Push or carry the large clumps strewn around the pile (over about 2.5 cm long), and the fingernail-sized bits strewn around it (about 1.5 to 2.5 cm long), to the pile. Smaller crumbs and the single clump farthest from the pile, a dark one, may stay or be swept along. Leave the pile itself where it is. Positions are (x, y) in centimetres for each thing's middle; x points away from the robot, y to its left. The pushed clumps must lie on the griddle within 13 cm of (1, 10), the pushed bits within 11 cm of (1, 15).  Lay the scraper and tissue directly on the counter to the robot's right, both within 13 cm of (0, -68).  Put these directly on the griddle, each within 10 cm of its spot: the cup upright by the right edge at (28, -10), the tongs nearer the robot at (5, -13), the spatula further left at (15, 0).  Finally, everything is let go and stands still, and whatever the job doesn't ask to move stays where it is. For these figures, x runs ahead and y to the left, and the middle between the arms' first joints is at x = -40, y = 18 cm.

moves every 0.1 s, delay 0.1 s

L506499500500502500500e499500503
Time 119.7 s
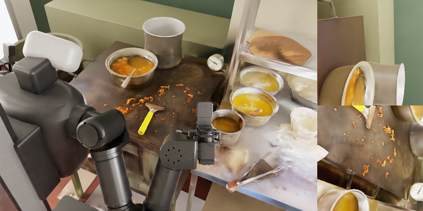C543 R542700434504558581600498497093e490712352 L381701542563525573576498435093e330723428

L522497499500506500500e495500512
L543496497500511500500e490500523
L561496491500517500500e486498533
L573500482500521502500e483495541
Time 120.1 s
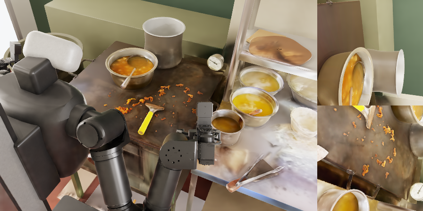C543 R542700434504558581600498497093e490712352 L396699540573525563566498425093e327722436

L577508472498523506500e481491547
L575519461497525509500e480486553
L564529454497525513500e480480552
L549541448495523516500e481476550
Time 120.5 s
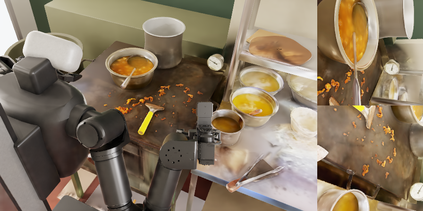C543 R542700434504558581600498497093e490712352 L425706525586537535537501407093e320716454

L531548449495520518500e482473546
L513554454495517520500e484471539
L499553461496513520500e486472533
L489546469497510517500e488475525
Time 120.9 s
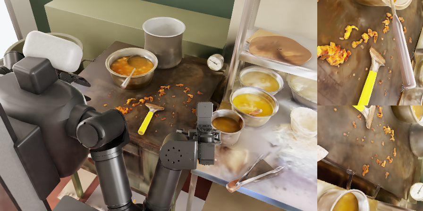C543 R542700434504558581600498497093e490712352 L432727506579561512514501401093e313707470

L486536478497507513500e491480516
L489522488498504509500e495488510
L495509496500501504500e499495505
hold
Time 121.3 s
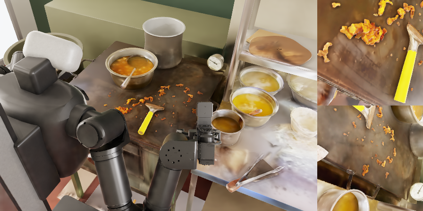C543 R542700434504558581600498497093e490712352 L428737501570571506508500400093e311700476

hold
hold
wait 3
R502506506498498500500e504497499
R506524520493492499500e515489495
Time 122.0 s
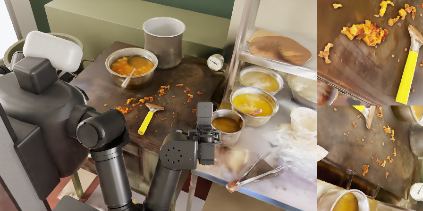C543 R542701435504559581600497497093e493711351 L428737501570571506508500400093e311700476

R506549536487485499500e526479492
R500570542484482500500e533472492
R491582537483482501500e532471494
R487579523485486502500e527474497
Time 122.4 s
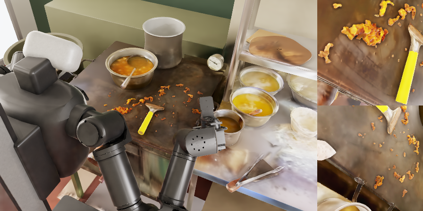C543 R544725451489574567598496521093e502703349 L428737501570571506508500400093e311700476

R488556510490492502500e517483498
R493525501495497502500e507493499
R498506500
hold
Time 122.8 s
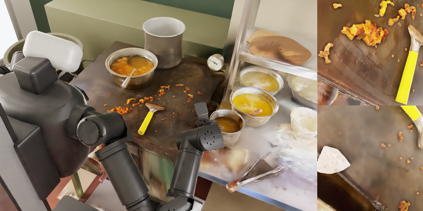C543 R542739453483579559596500527093e507698348 L428737501570571506508500400093e311700476

hold
hold
hold
L501515501499502502460
L503530501499504504460
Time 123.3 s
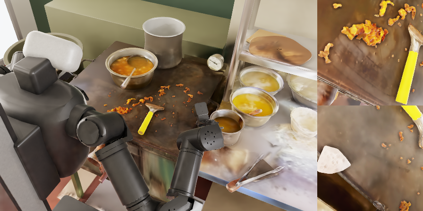C543 R542739453483579559596500527093e508698348 L429738501570571505506500400088e311700477

L501539501499504505460
L501525499499503503460
L503517499499501502460
L508513502500500500464
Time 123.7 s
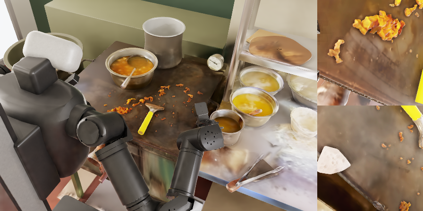C543 R541739453483579559596500528093e508698348 L429749501567574502503500400033e313700479

L521509501500500500477
L532503501500500500490
L540498501
L526498502
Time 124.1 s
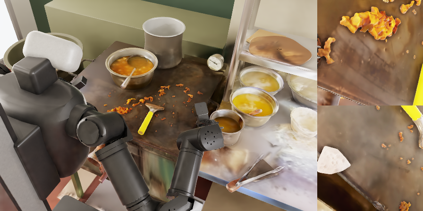C543 R541739453483579559596500528093e508698348 L440752501567574502503500400010e320705482

L504488501e505496510
L488481502e492488508
L479465506502499497540
L475453505501499494540
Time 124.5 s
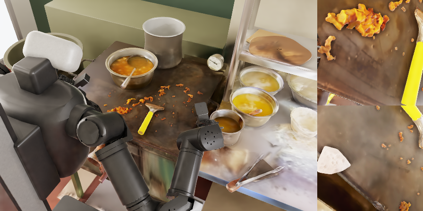C543 R541739453483579559596500528093e508698348 L438744500568573501502499400019e321704484

L483471505501499496540
L494490507502499499540e490488502
L499500501500500500540e497493504
L499501503501499501532
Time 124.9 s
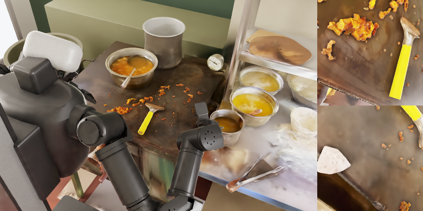C543 R541739453483579559596500528093e508698348 L434736501571570501502500400074e315700483

L500500502501499501518
L501499500500500500508
hold
hold
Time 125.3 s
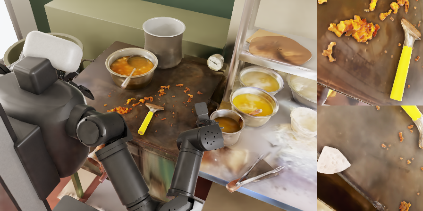C543 R541739453483579559596500528093e508698348 L434736501571571502503500400093e315700483

hold
hold
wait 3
R499505503500500500472
R498510506500500500472
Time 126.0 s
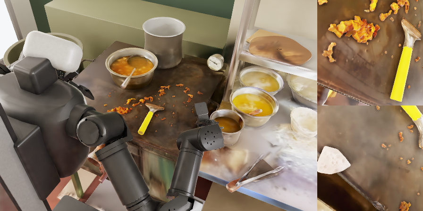C543 R541739454483579559596500528089e508698349 L434736501570571502503500400093e315700483

R498512508500500500477
R498512509500500500490
R499512509
R499512508
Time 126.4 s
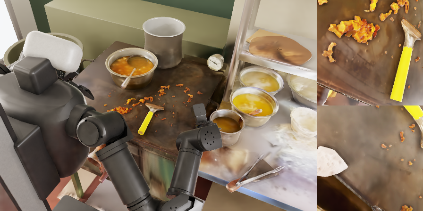C543 R540744457482579559596501528065e508699350 L434736501570571502503500400093e315700483

R499512508
R499512508
R499511508
R499510507
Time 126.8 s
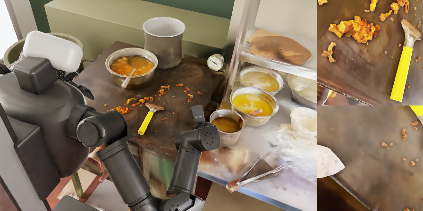C543 R539749461482579559596501528065e508701352 L434736501570571502503500400093e315700483

R499510507
R500509506
R500508506
R500505504
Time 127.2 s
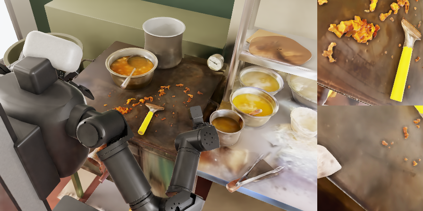C543 R539752463482579559596501528065e509702354 L434736501570571502503500400093e315700483

R500503502500501499474
R501501501500501499474
R500500500500500500480
R501502498500501500492
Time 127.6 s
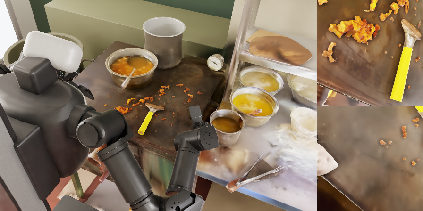C543 R538752464482579559596500528046e509702355 L434736501570571502503500400093e315700483

R502502498500501500494
R501502499500501500494
R501496499500500500494
R501490499500500500504
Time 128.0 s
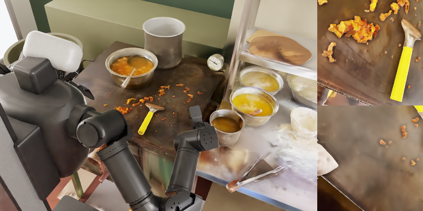C543 R539752464483578560596500528046e509702355 L434736501570571502503500400093e315700483

R501485499
R501482501
R501482501
R500487502
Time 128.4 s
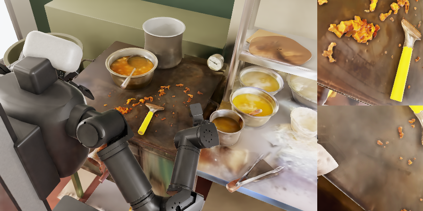C543 R539748463483579559596501528046e510701354 L434736501570571502503500400093e315700483

R500493502
R500496501
R500497501
R500497501
R500497501
R500497501
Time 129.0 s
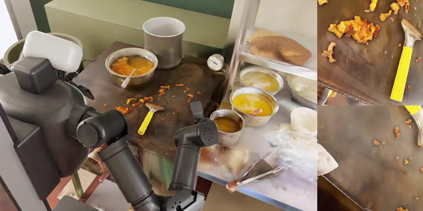C543 R539746463483579559596500528046e510701355 L434736501570571502503500400093e315700483

hold
hold
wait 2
R513503494498504501500e503496499
R546508476495514502500e509485494
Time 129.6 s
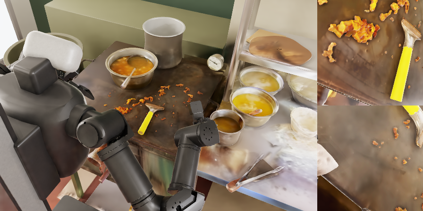C543 R540746463482579559596501527046e512698354 L434736501570571502503500400093e315700483

R584509453493526503500e514472488
R605502437493534504500e518464487
R604491434494535503500e518462491
R585483444497529502500e516467495
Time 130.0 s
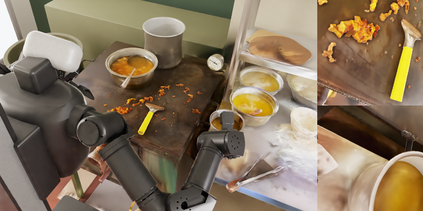C543 R577746441503583555598508484046e517688351 L434736501570571502503500400093e315700483

R552485464499518501500e510478498
R521494483499508501500e504491499
R504500495
R501502498
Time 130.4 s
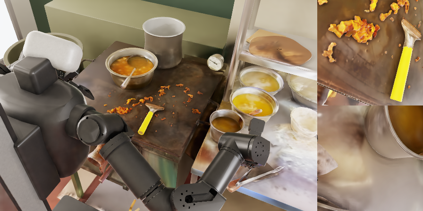C543 R590742432510584554594509468046e520681350 L434736501570571502503500400093e315700483

R500502499
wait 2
R506501499500502499500e500501501
R524500497502507497500e501503504
R545499494504514494500e503506508
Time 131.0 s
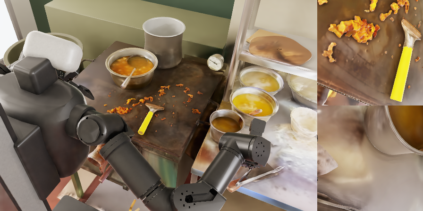C543 R594742431515583554593507464046e521682351 L434736501570571502503500400093e315700483

R563498488505520492500e504509512
R573499481506524491500e505511516
R577501473507528491500e506511519
R573505465507530493500e507510521
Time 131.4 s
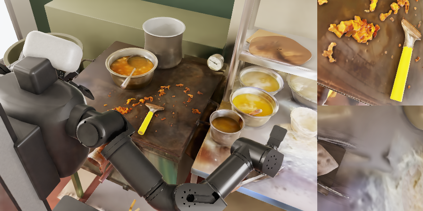C543 R624741422544575549575499434046e523685357 L434736501570571502503500400093e315700483

R565509459505531495500e508508523
R554513456504530497500e508506523
R540516459503527499500e507504521
R528517464502523500500e506503518
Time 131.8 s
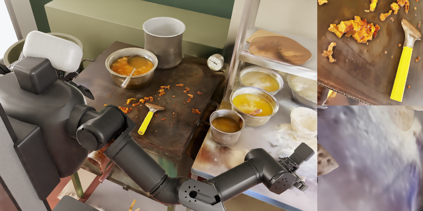C543 R648746403566570528540498408046e526688364 L434736501570571502503500400093e315700483

R517515474502517500500e504502514
R508510485501510501500e503501508
R502505495500503501500e501500504
hold
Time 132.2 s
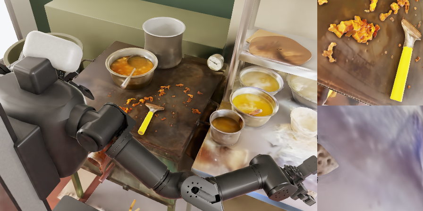C543 R652750396570570517524500403046e527688369 L434736501570571502503500400093e315700483

hold
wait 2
R500506500
R500513500
R499516500
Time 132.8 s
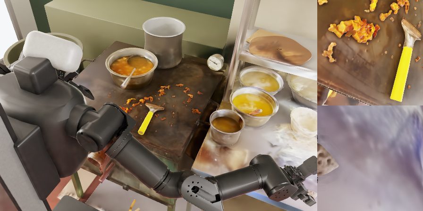C543 R653752396570569517525500403046e527689370 L434736501570571502503500400093e315700483

R498516500
R499514501
R500510501
R499506501
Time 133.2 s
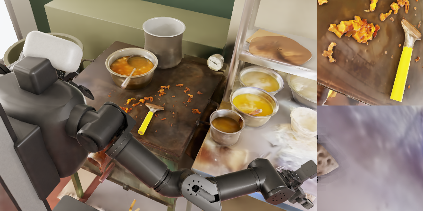C543 R652757396570569517525500403046e527690371 L434736501570571502503500400093e315700483

R499503500
R499502500500500500520
R499502501500500500520
R499496500500500500516
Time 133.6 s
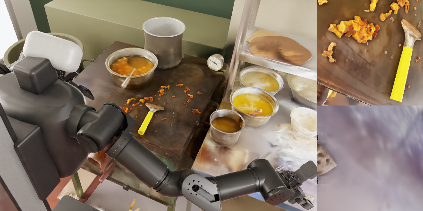C543 R652758396570569518525500403059e527690371 L434736501570571502503500400093e315700483

R498488499500500500506
R499484498
R500483498
R500489499
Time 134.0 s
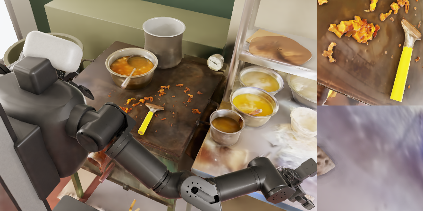C543 R651753396569570518525500403065e527690369 L434736501570571502503500400093e315700483

R500490499501501500490
R498487498500501500490
R499484498500500499493
R501490499
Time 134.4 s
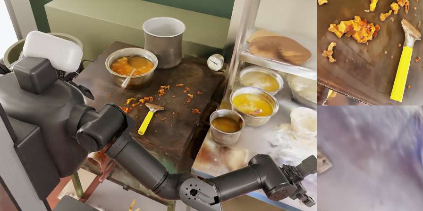C543 R651748396570570518525500403056e526689368 L434736501570571502503500400093e315700483

R501497499
hold
hold
R499497502e500499499
R496491510500498499500e499498495
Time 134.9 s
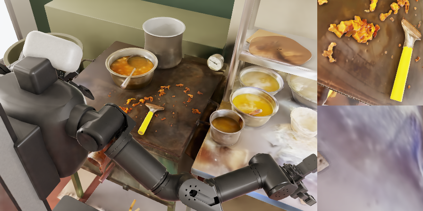C543 R651748396570569518525500403056e526689366 L434736501570571502503500400093e315700483

R492483520500494498500e498496489
R484478531500491498500e497494485
R473477542499489499500e496492482
R458481552498485501500e496489481
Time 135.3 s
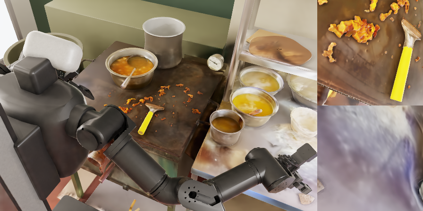C543 R644740410568568527536501407056e525686361 L434736501570571502503500400093e315700483

R441488558496482503500e496486480
R425497558495480505500e496485480
R410507555494478508500e496484482
R400515546492478510500e497483485
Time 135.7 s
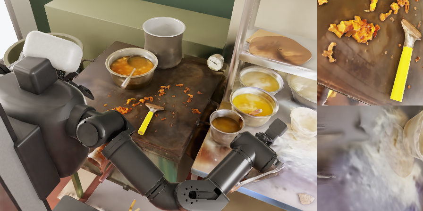C543 R614738435552575541560501420056e523681354 L434736501570571502503500400093e315700483

R395519534491479511500e498483487
R399521522491481511500e498485489
R411519511492483509500e498487491
R430514503494487507500e499490493
